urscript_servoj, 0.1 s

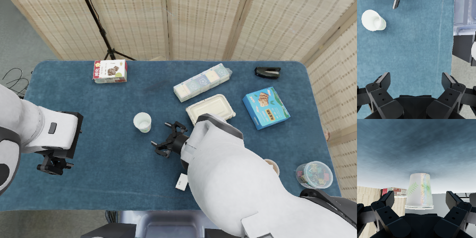R joints 37 22 -12 -142 139 129 -29, 460 55 61, 45 75 -48, -86 51 0, 85. L joints -1 -40 1 -152 1 113 46, 338 255 306, 0 0 -100, -100 1 0, 85. Camera 244 -36 821, 35 2 -94, 6 -100 0
servoj([0.6459, 0.3809, -0.2077, -2.4785, 2.4193, 2.2592, -0.5039]) # right
rq_move(0) # right
servoj([-0.0102, -0.6926, 0.0161, -2.6556, 0.0129, 1.9684, 0.7952]) # left
rq_move(0) # left

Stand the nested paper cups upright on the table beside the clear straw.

servoj([0.6456, 0.4090, -0.2018, -2.4649, 2.4493, 2.2287, -0.5198]) # right
